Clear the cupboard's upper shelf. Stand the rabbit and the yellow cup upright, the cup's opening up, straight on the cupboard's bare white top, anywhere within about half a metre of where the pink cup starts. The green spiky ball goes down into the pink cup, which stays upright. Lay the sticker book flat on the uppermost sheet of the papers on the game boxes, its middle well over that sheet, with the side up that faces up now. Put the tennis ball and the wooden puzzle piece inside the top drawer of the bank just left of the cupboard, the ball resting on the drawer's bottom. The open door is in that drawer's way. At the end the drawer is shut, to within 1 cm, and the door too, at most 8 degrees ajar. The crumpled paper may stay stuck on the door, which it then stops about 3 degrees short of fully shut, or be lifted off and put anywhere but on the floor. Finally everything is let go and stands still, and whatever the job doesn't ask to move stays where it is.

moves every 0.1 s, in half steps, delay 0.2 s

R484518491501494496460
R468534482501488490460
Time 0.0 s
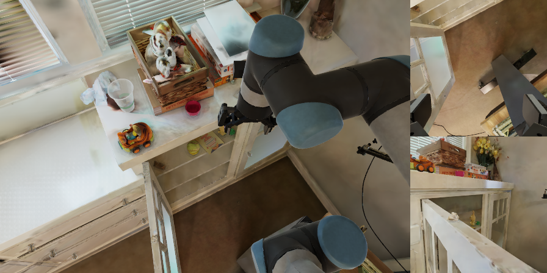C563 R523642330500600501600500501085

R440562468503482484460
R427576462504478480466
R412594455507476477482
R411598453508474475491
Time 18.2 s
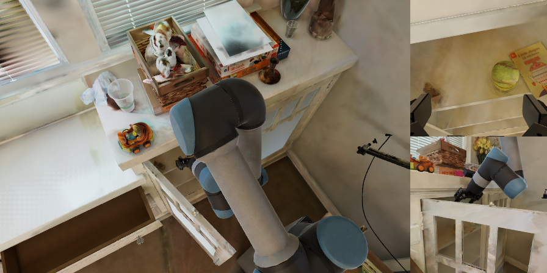C563 R485757365471573562594509533085

R531614559512484495500
R524602551512488495500
R511576539508492497500
R505562534505494497500
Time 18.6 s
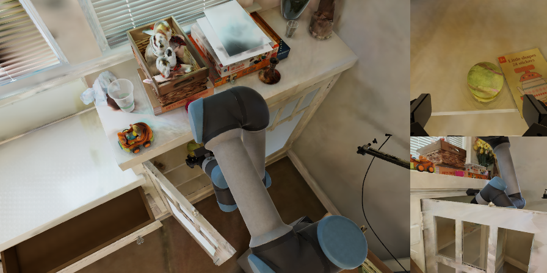C563 R491778378467568565590502543085

R500534516
R503520503
R502508494
R503508497
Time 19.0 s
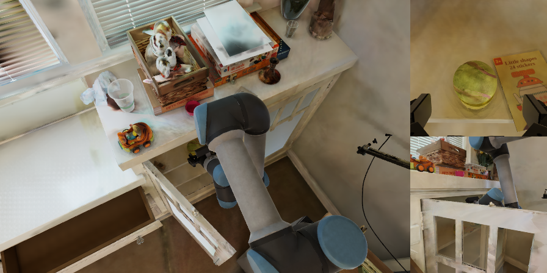C563 R492786384466566567589499546085

R501508496
R502508494
R501506496
hold
hold
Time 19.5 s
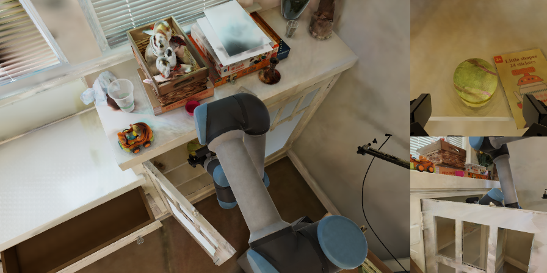C563 R492787383466567566589499546085

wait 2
R492516515
R485532529
R474548544
R472554547
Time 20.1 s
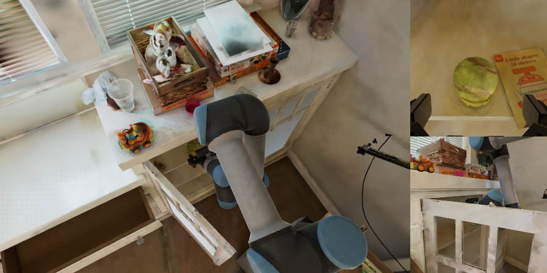C563 R491789385466567566589499546085

R473550546
R478544540
R485532529
R489524522
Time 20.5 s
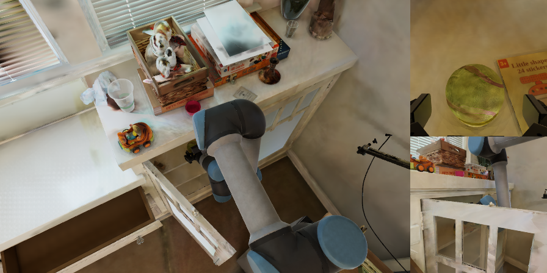C563 R487798393466567566588499547085

R494512510
R497506503
hold
hold
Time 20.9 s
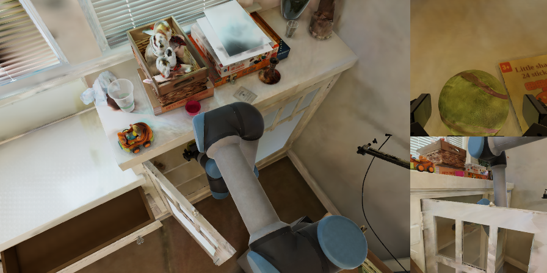C563 R485802397466567566588499547085

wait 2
R500500500500500500461
R500500500500500500461
R500500500500500500463
R500498500500500500479
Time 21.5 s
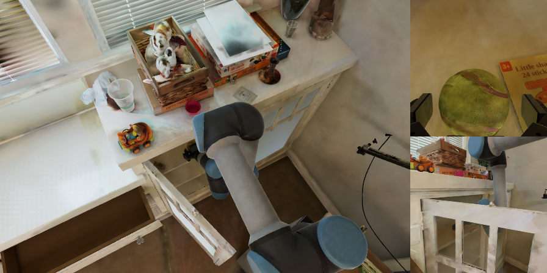C563 R485802397466567566589499547075

R500498500500500500487
R500498500500500500487
R500498500500500500487
hold
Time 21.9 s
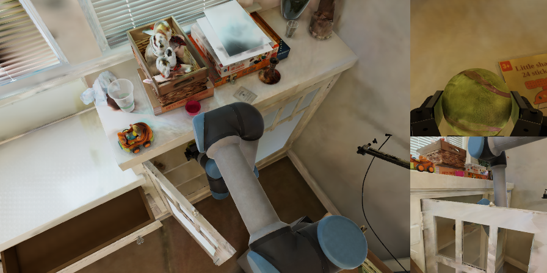C563 R485802396466567566589499546059

R501478496
R504458493
R514436469
R521428452
R519410426498502496490
R512394417498504493490
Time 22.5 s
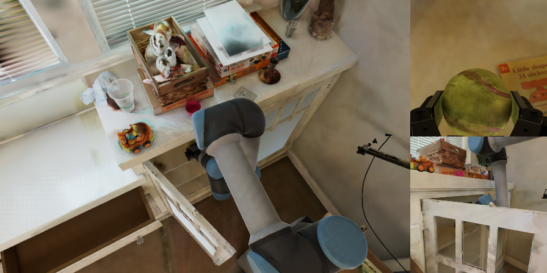C563 R486796394466567566589499546059

R499380411499504489490
R490376411499502489490
R479374412498502487490
R473376415498500487490
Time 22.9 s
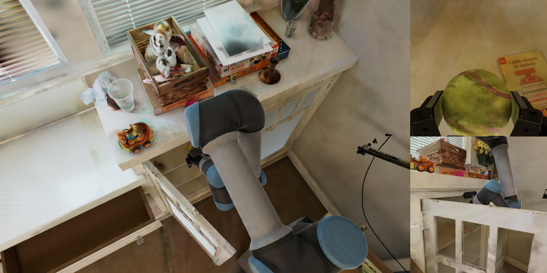C563 R488777377471570565589496545059

R462378416501500490490
R455378418501498490490
R442382417504498493490
R434386421504496493490
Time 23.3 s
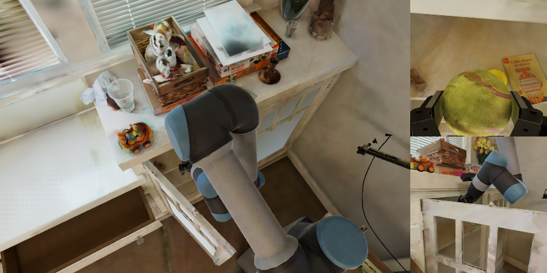C563 R483755361476573565589489545059

R417402422504494495490
R406410425503494497490
R390438425501494498490
R383456424497494500490
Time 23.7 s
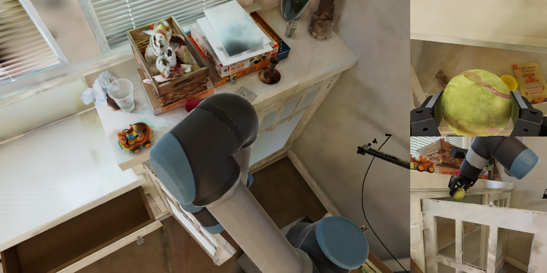C563 R470736346478573565587484547059

R375490424493496499490
R372508425490496499490
R371534429487498499490
R377548431486498498490
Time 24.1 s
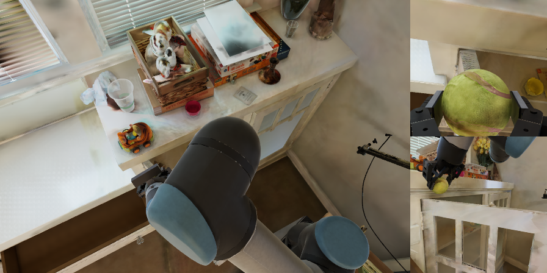C563 R449730332477575562585484550059

R380564434481500497490
R384572435481502497490
R387582438481504497490
R391588442483504495490
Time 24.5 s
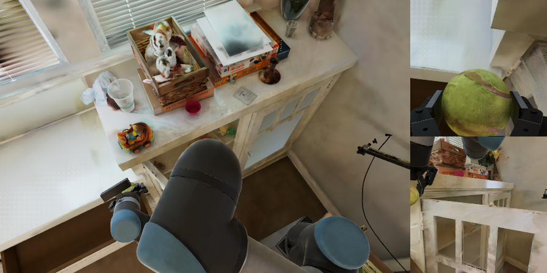C563 R427739319477581555584488552059

R394596444481504497490
R397600447481504497490
R402606448483506498490
R403610452483506498490
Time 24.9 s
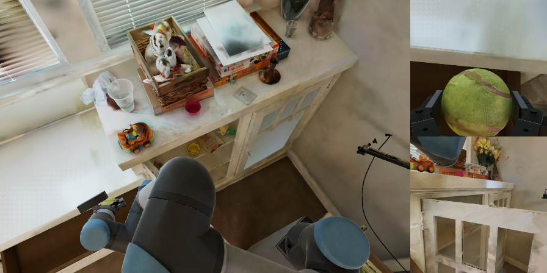C563 R407755309480587545586493551059

R411618456483506498490
R415622460484506497490
R426628466486506498490
R432632475487504499490
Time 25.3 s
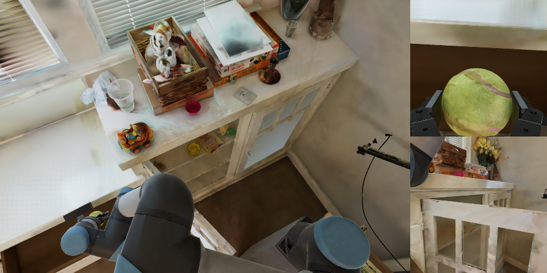C563 R389775301483591537587497549059

R455628487493502499490
R470620498
R489602504
R493586502
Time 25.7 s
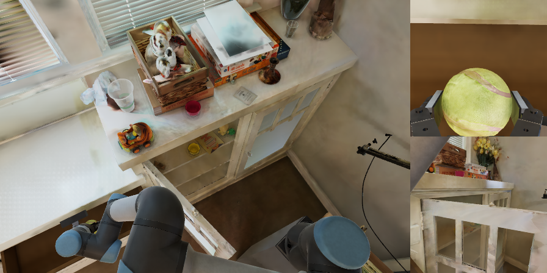C563 R378797297484594531588499547059

R499562502
R499548502
R502538501
R502534501
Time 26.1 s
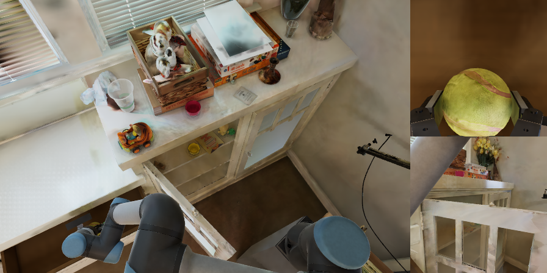C563 R376811297484594531589499547059

R504522501
R503512500
R503504500
hold
